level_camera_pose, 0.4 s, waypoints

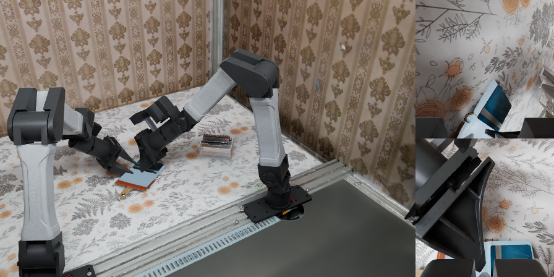R -197 741 955, -74 67 8, 34 27 90, 0. L -230 733 953, 64 68 37, 56 -73 38, 28. Camera 762, 0 55 84, 100 0 0
R451685489426567508534527590000 L443683488564568537556427538028

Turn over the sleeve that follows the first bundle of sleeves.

R451686489428569508535526590000 L441675477543567560538426556030
